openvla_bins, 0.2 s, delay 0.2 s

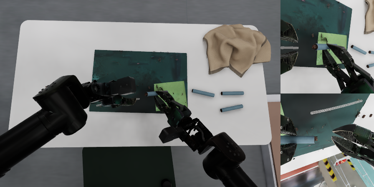R 72 3 782, -54 -62 57, 26 -77 -59, 17. L -28 8 750, 52 5 85, 14 98 -15, 21. Camera 850, 5 -17 -98

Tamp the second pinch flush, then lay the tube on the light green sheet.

128 128 128 128 128 128 28 115 133 144 130 140 125 59
